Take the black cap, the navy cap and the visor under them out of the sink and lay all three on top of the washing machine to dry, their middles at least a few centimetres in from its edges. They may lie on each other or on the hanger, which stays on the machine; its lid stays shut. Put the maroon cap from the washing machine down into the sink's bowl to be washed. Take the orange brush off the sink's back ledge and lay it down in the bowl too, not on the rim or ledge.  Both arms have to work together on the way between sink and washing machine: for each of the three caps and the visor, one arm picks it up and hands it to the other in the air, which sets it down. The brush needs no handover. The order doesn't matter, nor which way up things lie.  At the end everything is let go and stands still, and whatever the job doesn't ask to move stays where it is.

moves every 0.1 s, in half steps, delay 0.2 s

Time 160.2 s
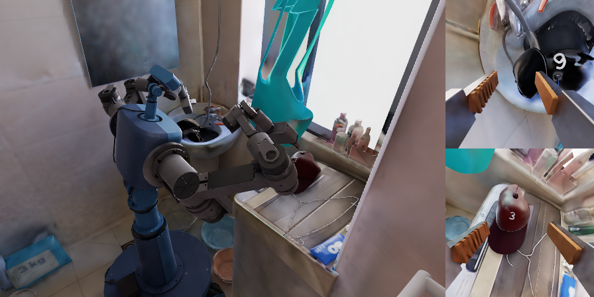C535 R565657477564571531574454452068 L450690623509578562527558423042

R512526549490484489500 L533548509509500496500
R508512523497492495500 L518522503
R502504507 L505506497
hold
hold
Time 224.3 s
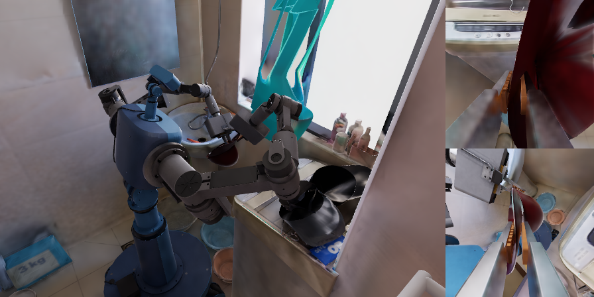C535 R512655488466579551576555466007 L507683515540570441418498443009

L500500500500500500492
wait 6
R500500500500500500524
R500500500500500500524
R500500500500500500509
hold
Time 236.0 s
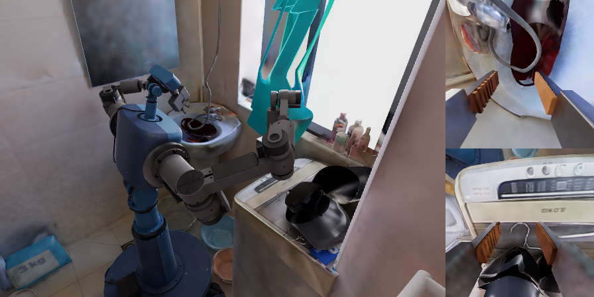C535 R547676462507599491581500558041 L440696641529587541456550425041

hold
hold
hold
hold
hold
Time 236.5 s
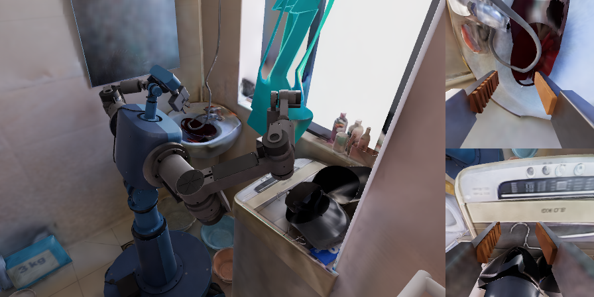C535 R547676462507599491581500558041 L440696641529587541456550425041

done
